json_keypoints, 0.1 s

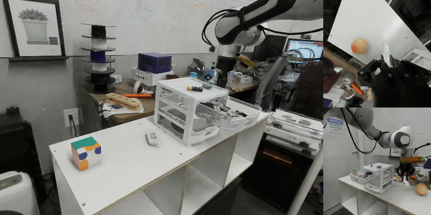R 743 -212 99, 1 1 -100, -66 75 0, 27. Camera 278 504 365, 70 -59 -40, -61 -79 9
{"arm": {"points": [742.0, -212.7, 219.1, 758.7, -229.5, 99.2, 728.1, -194.4, 99.0]}}

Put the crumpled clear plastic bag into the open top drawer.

{"arm": {"points": [739.8, -211.8, 223.0, 745.9, -219.4, 103.0, 732.7, -204.3, 103.0]}}
